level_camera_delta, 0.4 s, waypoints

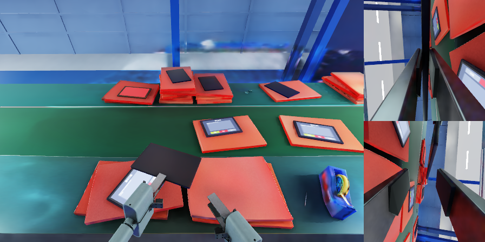R 102 591 274, -46 14 88, -9 -99 11, 39. L -80 577 354, 40 15 90, -7 99 -14, 9. Base. Camera 807, 0 64 77, 100 1 0

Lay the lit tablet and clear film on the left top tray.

R658501503503526503499 L645557518488518504491 B500500500
